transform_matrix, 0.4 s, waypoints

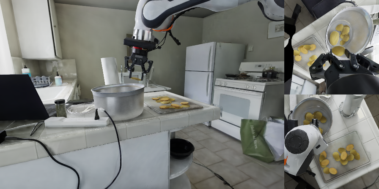R 740 180 176, 20 7 -98, 81 54 20, 57. Camera 219 692 243, 67 -71 -21, -73 -68 -3
matrix: -0.547 0.813 0.198 0.740 0.835 0.545 0.072 0.180 -0.049 0.204 -0.978 0.176; gripper: 0.057

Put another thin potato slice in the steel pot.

matrix: -0.263 0.933 0.247 0.778 0.964 0.247 0.094 0.256 0.027 0.263 -0.964 0.149; gripper: 0.047
